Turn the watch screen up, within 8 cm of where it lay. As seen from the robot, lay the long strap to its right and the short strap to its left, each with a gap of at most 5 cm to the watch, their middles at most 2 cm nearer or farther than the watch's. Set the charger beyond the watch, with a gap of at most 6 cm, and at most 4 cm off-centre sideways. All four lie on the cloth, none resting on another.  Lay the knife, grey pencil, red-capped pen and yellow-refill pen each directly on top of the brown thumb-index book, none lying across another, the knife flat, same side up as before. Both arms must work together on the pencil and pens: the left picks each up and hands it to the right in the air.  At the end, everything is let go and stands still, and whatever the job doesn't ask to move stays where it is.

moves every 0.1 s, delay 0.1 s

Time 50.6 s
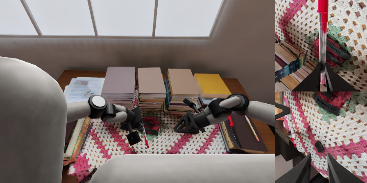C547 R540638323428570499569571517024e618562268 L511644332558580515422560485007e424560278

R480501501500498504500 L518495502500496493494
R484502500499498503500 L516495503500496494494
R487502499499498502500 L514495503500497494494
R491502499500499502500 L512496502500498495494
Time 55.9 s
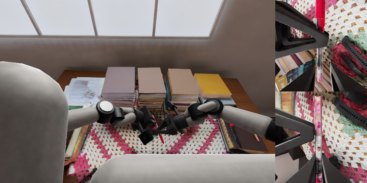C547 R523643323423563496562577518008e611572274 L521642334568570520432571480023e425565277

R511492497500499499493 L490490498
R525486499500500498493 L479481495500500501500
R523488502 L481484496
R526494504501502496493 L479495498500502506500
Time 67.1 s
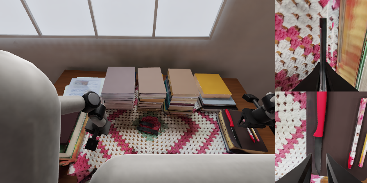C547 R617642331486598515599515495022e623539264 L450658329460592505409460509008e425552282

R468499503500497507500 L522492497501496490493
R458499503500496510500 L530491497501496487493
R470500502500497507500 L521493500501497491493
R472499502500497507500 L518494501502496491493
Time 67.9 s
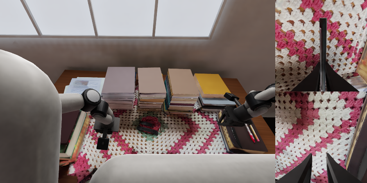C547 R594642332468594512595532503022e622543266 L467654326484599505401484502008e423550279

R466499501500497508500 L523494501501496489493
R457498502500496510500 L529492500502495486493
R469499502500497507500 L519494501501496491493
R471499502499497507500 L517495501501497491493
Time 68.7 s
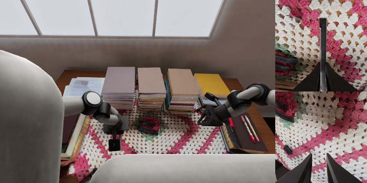C547 R569641331449586505586550510022e620549270 L484651324511599506401512494008e422551277

R469497507501498507500 L522492502502496489493
R460498504500496509500 L528491501502495486493
R471500502500497507500 L519494501501497491493
R472499501499498507505 L517494502501497491493
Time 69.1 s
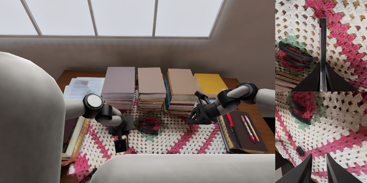C547 R557639333441581504581558514022e618553273 L492650324524597508404525491008e421552276

R469499502499498508505 L523492502501496488493
R459499502499496510500 L529491500501495486493
R471500501500497507500 L519494501501496491493
R473499502500498506500 L519493502501497491493
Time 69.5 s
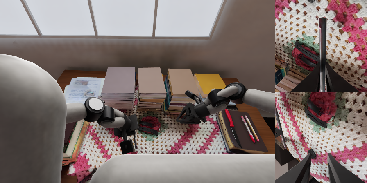C547 R545638333434575501574566516025e615558276 L500648323537592510408538487008e421554275

R469499503500498507500 L524492502502496488493
R459498503500496510500 L530490501502495486493
R472499502499497507500 L521493500501497491493
R478501501499498505500 L522493501501497490493
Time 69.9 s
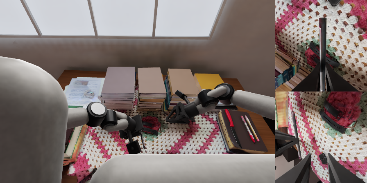C547 R533638333427568497566573518025e611563279 L509646322550586514416551483008e421558274

R479500503500499505500 L525492502501496488493
R476499503500498506500 L527492500501497488493
R480499503501498505500 L521492501501497491493
R491501503 L517492503502497492493
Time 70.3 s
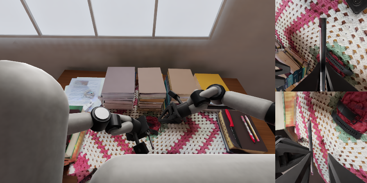C547 R526637333423564494562576519025e609566281 L516644321559579516423561481008e422561274

R497501503 L514493504502498493493
R500501503 L512494504501498495493
R500500503 L510494505501498496493
R501500504 L509495505501498496493
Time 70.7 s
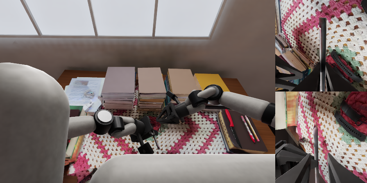C547 R525638333423563494561577519025e608567281 L520643321563575517427566480008e423564274

R500500503 L510494504501498495493
R500500503 L510494504501498495493
L508495504501498496493
L505496505501498498493
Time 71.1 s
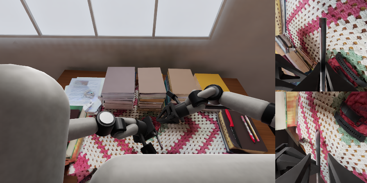C547 R525638333423563495561577519025e608567281 L524643320567572518431569479008e423565274

L502496506
L501496505
L501496505
L501497505
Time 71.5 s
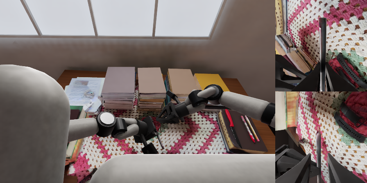C547 R525638334423563495561577519025e608567281 L524642321567572519431570479008e424566274

L501498504
L501498502
hold
hold
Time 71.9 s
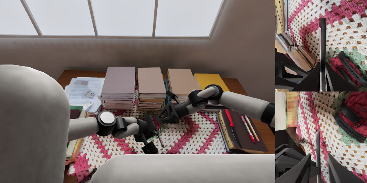C547 R525638334422563495561577519025e608568282 L524642322567571519432570479008e424566274

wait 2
R495504499
R491507498499501499500
R490509497
R492508496
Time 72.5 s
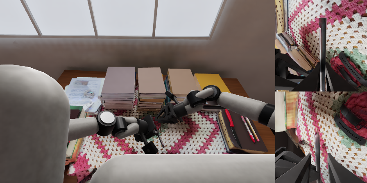C547 R523639335423563496562576519025e607569282 L524642322567571520432570479008e424566274

R494506495
R495506495
R495506496
R494507496
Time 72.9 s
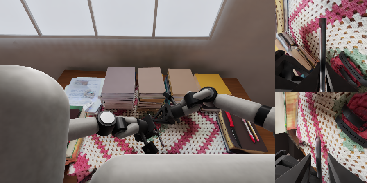C547 R521640335422563496561577518025e605571282 L524642322567571520432570479008e424566274

R493508495
R496506496
R498504495500499499474
R500503496500499499474
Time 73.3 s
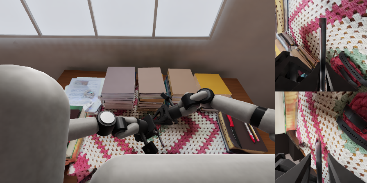C547 R519642334422563496561577519014e604572283 L524642322567571520432570479008e424566274

R500503496499499499486
R501503496499499499493
R501503496499500499493
R501502496499500499493
R500502496
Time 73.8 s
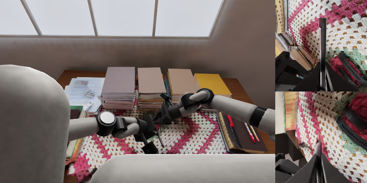C547 R519642334423563496561577519007e604572283 L524642322567572519432570479008e424566274

R501501498
R501501498
hold
hold
hold
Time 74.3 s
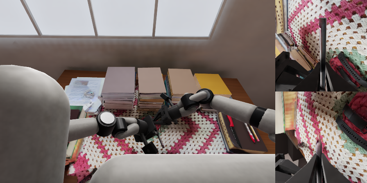C547 R519642334423563496562576519007e604572283 L524642321567572519432570479008e424566274

hold
L500500500501500499518
L500500500501500500518
L500499500500500499515
R498497504 L499501498
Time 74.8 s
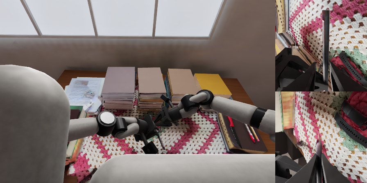C547 R519644332423564495562576518007e604572282 L524641322568571520432571479023e423565273

R498496505 L499502498
R498497504 L500502499
R499497503
R509487504 L490491496
R520476504 L481481492499500501500
R533479504501502496493 L481486490497496504506
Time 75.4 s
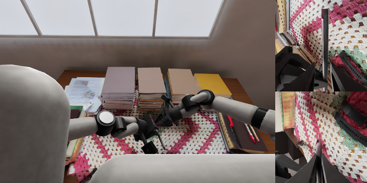C547 R522641332423564495562577517007e606570282 L522638321568571520432571479023e422563272

R539486506502503493493 L487498489495494508506
R540493503501503492493 L493506484493493509500
R526496502500502495493 L497503489496496505500
R525497503501502494493 L496505492496495505506
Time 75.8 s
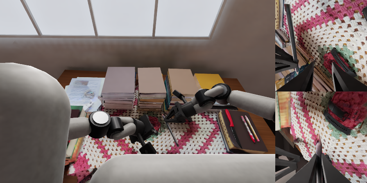C547 R536637334429570498569571516007e612562279 L519637318560577521429564471028e420558270

R530498502501503493493 L496508491495493507506
R540498503501504491493 L498508487493492508500
R528499503500503494493 L500505490495495505500
R526497503501503494493 L501506490496495504506
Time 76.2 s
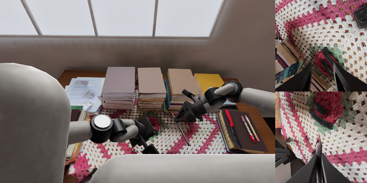C547 R547637335435576501576564514007e615556277 L517639315551584521426555461033e420559270

R531498503501503492493e505479496 L501508489495494506506
R542499503501504490493e506476495 L502509485493493507500e506502507
R528499504501503494493 L502505491496496505500e505498508
R528500503501504494493 L501504494496496505506
